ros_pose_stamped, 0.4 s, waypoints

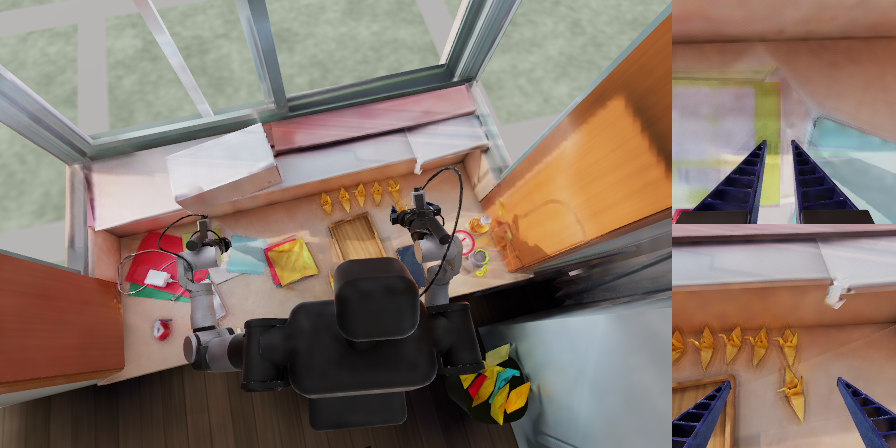R 437 -235 195, 80 9 -60, 12 -99 1, 103. L 402 479 30, 50 7 -86, 13 -99 0, 26. Camera 0 49 1330, 32 -2 -95, -8 -100 -1
right_pose: {position: {x: 0.4368, y: -0.2347, z: 0.1947}, orientation: {x: -0.892, y: -0.057, z: -0.448, w: 0.024}}
right_gripper: {position: 0.1034}
left_pose: {position: {x: 0.4015, y: 0.4794, z: 0.0297}, orientation: {x: -0.964, y: -0.061, z: -0.260, w: 0.018}}
left_gripper: {position: 0.0263}

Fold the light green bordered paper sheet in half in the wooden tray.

left_pose: {position: {x: 0.4040, y: 0.4798, z: 0.0117}, orientation: {x: -0.964, y: -0.063, z: -0.258, w: 0.017}}
left_gripper: {position: 0.0000}
